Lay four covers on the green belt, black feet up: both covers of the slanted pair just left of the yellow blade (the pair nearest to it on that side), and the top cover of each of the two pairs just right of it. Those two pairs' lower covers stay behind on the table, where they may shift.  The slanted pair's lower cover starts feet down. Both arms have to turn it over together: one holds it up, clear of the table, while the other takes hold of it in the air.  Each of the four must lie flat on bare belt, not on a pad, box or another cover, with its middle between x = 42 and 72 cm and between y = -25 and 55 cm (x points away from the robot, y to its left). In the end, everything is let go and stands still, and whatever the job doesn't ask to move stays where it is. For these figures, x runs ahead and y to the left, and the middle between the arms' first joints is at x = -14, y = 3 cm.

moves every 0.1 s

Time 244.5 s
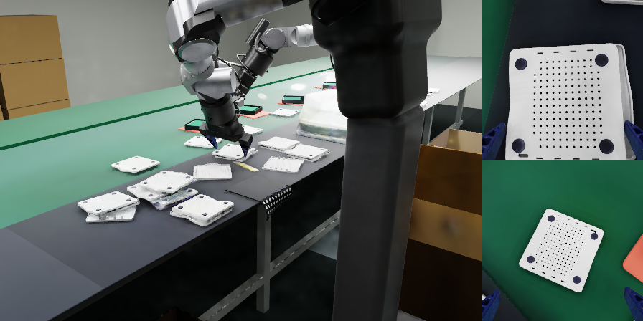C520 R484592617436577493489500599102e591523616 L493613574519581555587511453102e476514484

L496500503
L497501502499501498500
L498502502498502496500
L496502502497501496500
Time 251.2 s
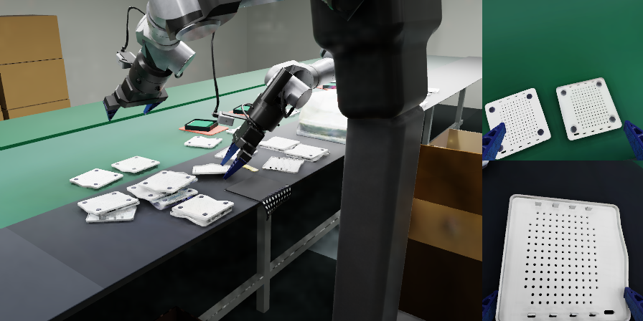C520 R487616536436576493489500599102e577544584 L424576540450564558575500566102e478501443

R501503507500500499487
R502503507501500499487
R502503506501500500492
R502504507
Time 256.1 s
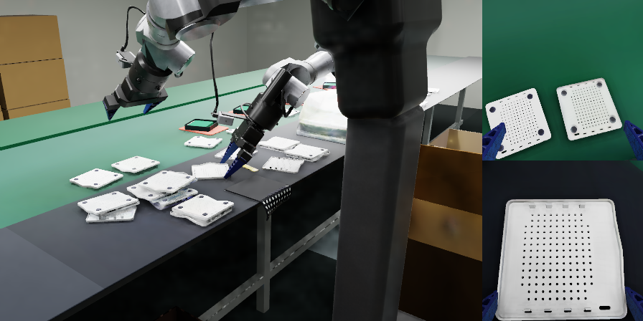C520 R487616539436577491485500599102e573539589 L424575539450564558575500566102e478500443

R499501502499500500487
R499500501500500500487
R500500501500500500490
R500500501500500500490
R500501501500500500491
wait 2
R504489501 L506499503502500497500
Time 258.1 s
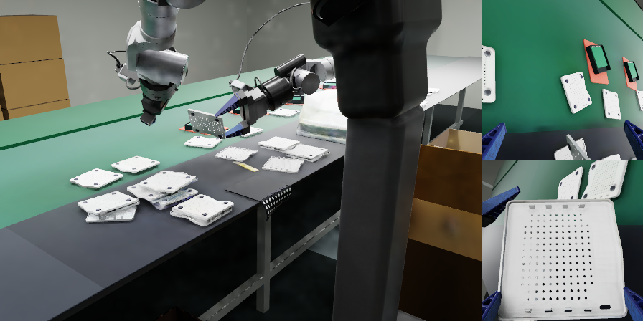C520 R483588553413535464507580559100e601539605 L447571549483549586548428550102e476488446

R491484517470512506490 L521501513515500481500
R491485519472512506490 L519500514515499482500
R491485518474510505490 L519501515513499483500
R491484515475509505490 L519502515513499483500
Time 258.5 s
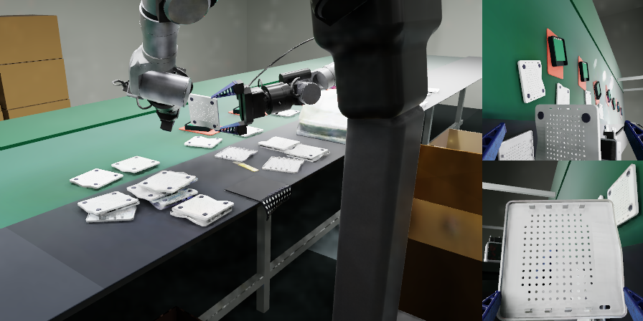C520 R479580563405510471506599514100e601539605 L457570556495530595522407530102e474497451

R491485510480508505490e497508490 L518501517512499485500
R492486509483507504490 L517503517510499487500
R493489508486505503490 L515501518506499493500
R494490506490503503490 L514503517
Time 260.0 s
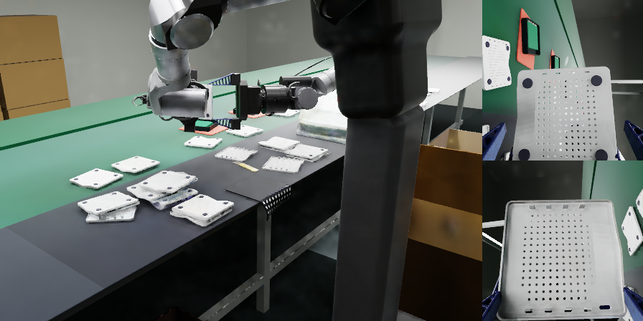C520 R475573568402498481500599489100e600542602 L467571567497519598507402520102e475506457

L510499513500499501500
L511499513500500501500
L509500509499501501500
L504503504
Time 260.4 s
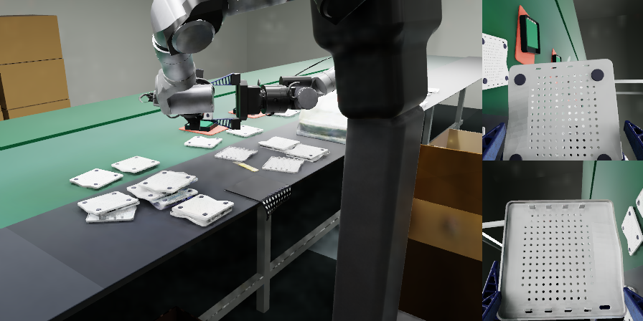C520 R475573568402498481500599489100e600542602 L470572572497520598509403521102e475508458

L503505502499500500500
L501508500
L500507500
L501505501501500500500
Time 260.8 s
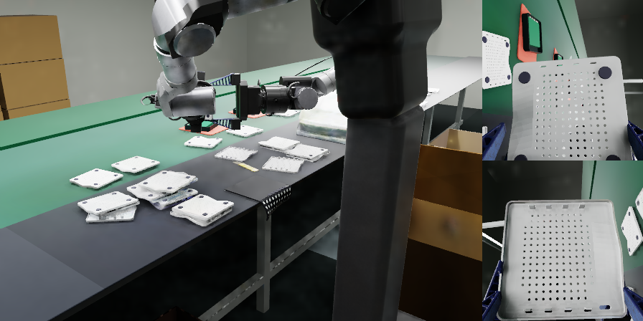C520 R475574568402498481500599489100e600542602 L471574572496520598509403521102e475510459

L502504502502500499500
L503503501504499496500
L502502501505499495500
L501500500505500495500
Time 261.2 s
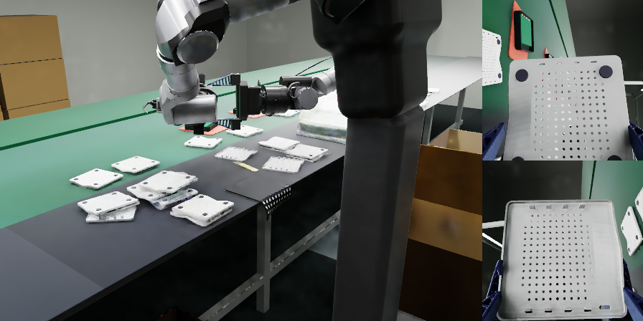C520 R475574568402498481500599489100e600542602 L472574573497514599503401514103e476513460

L500498500505500496500
L500498500503500498487
L500500500501500499487
L500499500500500500490
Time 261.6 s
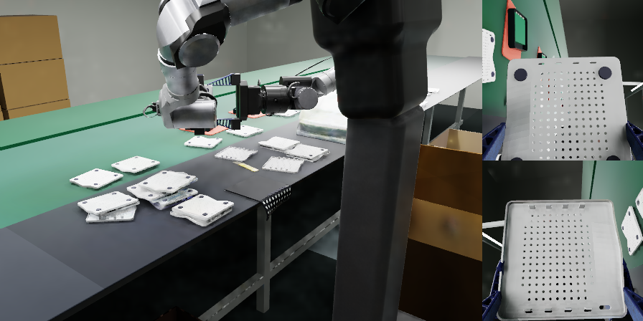C520 R475574568402498481500599489100e600542602 L471574573497511599501401511101e476515461

L500499500500500500490
L501499500500500500490
hold
R500500500500500500514
hold
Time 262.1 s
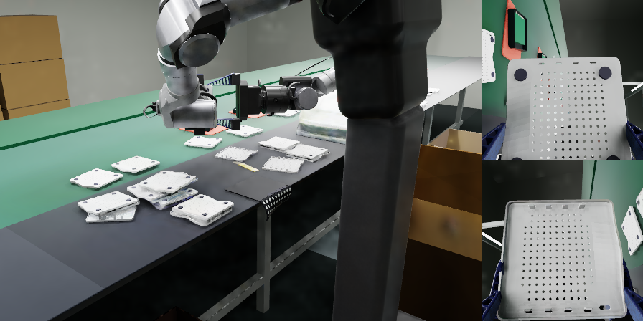C520 R475573568402498481500599489101e600542602 L472573573497511599501401511101e476515461

hold
R501500501
R505501504 L495500494
R508501507 L490499488
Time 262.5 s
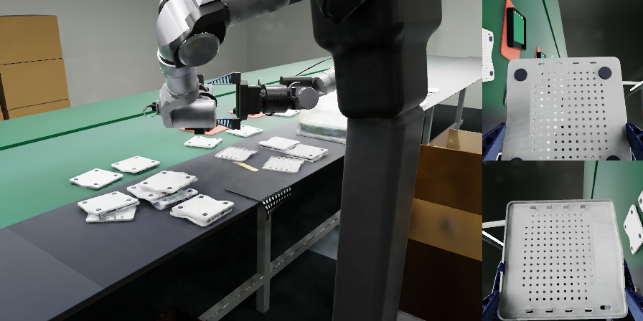C520 R476573568402497481499599488102e601541602 L471573572497511599501401511101e476514460

R514503513 L481503483497500503490
R519504516 L476506482493501507490
R524505519 L473513491488502512490
R527505521 L474520499484502516490
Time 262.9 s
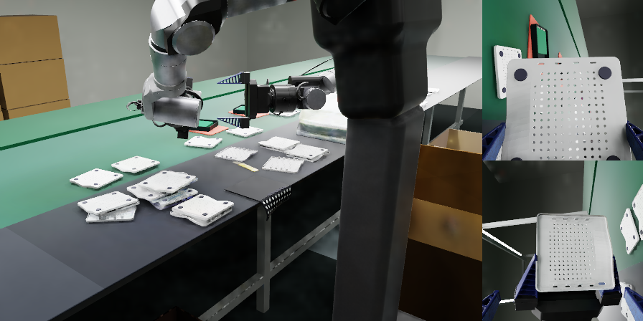C520 R484574574402497481499599488102e606539606 L462578567497524597514404524101e475509460

R527505520 L478524508481503519490
R526504518 L480526513479504521490
R521503514 L483524517478504522490
R516503512 L486523519478504523490
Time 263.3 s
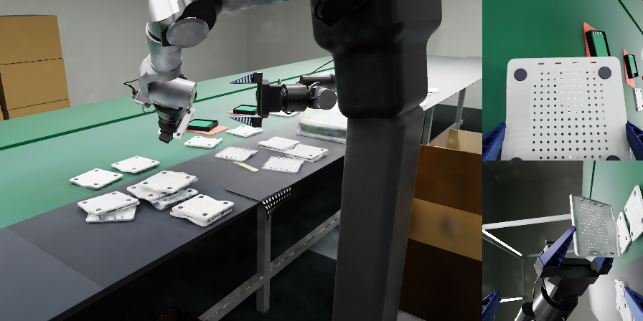C520 R493574580402497481499599488102e612535610 L453590571489552585545426551101e473507466

R509502507 L489522519478504522490
R504502504 L490523518479504520490
R503502502 L488525516480503520490e508524532
R503502502 L488528516479503521490
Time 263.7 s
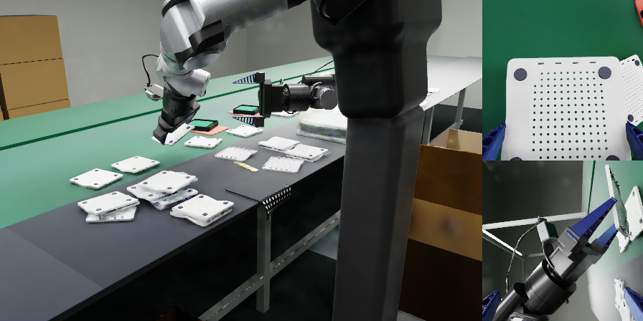C520 R494575581402497481499599488102e613534610 L449601578474571566567464565101e477518476

R502502502 L491528515481503519490
R502501503 L492527513483502517490
R502501502 L492527509486501513490
L494525509490502510490
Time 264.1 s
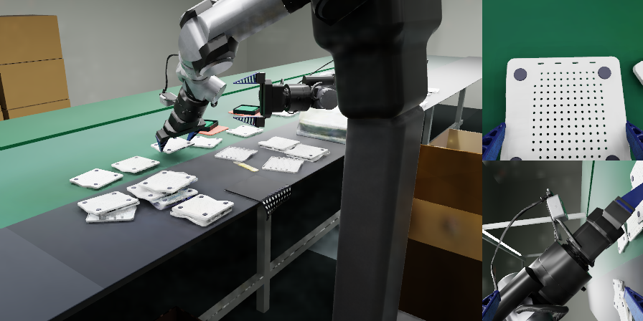C520 R494575582402497481499599489102e613534610 L447613584460576550574495567101e483524493

L494519505495501506490
L496514503
L496507501
L498502500
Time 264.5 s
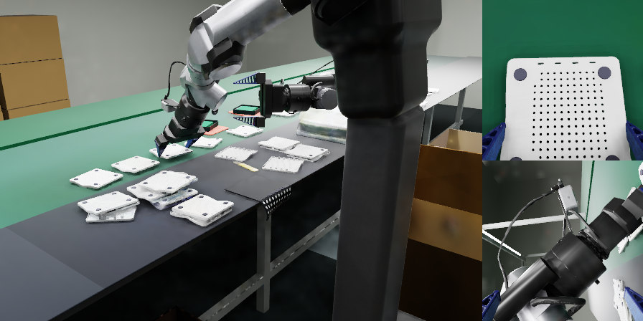C520 R494575582402497481500599489102e613534610 L445617585457576549574499567101e487526498

hold
hold
hold
L500501500500500500514
hold
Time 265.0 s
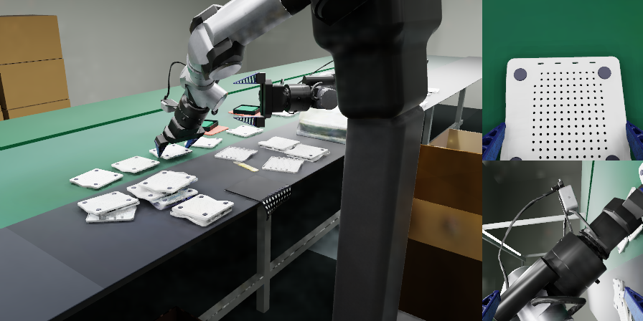C520 R494575582402497481500599489102e613534610 L445617585457576548574499567101e487526498

L500499500
L500498500
L503489497
L504479494
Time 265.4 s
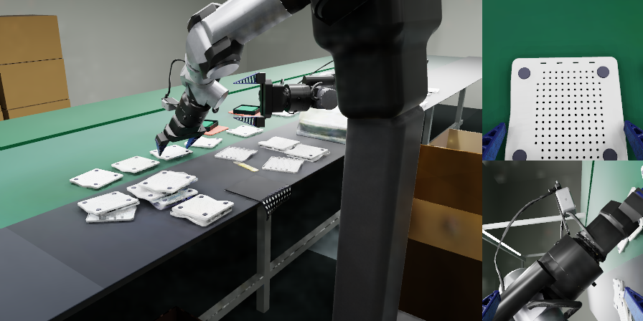C520 R494575582402497481500599489102e613534610 L446615584457577548574500567102e485524496

L507468493
L511461492
L513464490
L514470491
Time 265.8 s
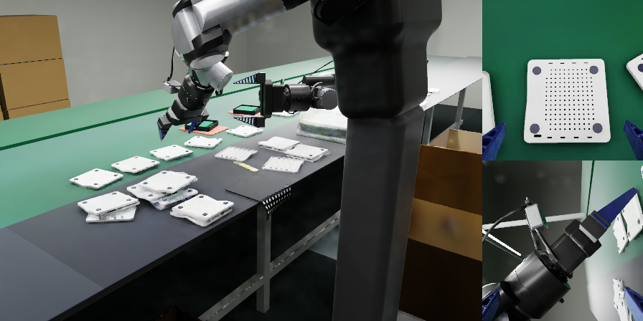C520 R494575582402497481500599489102e613534610 L450601579457576548574500567102e478518488

L512480491
L510486492e498500487
L506494495e500503492
L502499498
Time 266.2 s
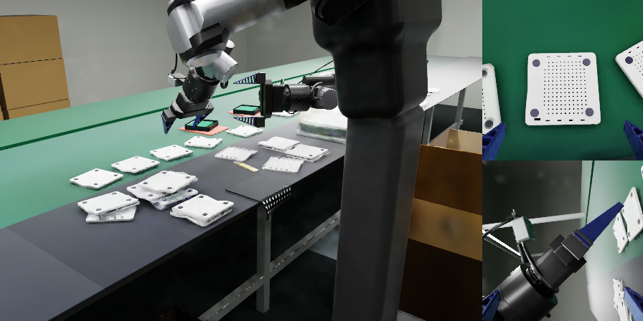C520 R494575582402497481500599489102e613534610 L453596577458576549575499567102e477517483

hold
hold
hold
hold
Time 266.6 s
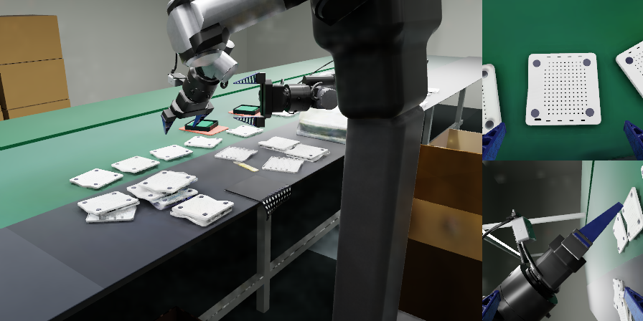C520 R494575582402497481500599489102e613534610 L453596577457576549575499567102e477517483

hold
hold
hold
hold
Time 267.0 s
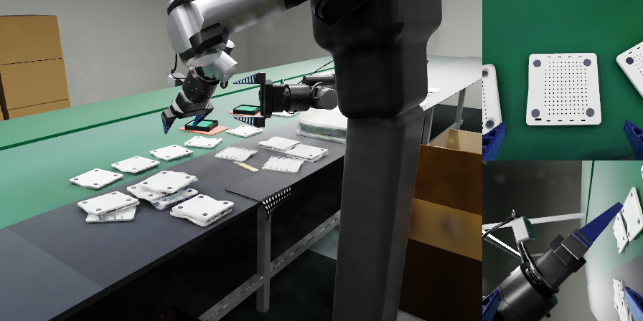C520 R494575582402497481500599489102e613534610 L453596577457576549574499567102e477517483

hold
hold
hold
hold
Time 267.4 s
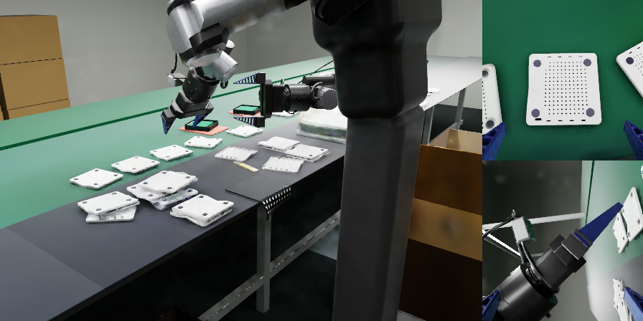C520 R494575582402497481500599489102e613534610 L453596577457576549574499567102e477517483

done
